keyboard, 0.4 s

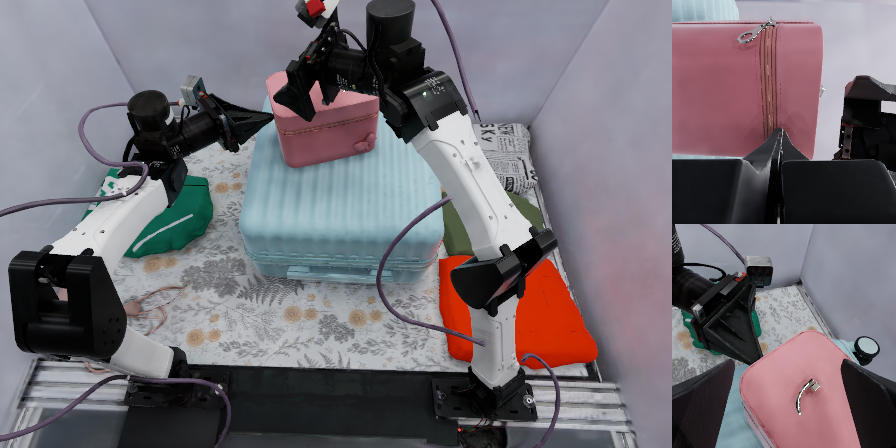R -67 408 523, -89 15 44, 42 -15 89, 89. L -123 496 524, 79 2 61, 0 -100 3, 0. Camera 847, 1 86 51, 100 -1 0

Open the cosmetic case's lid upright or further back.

R> a12 f21 k2 l3 L> f1
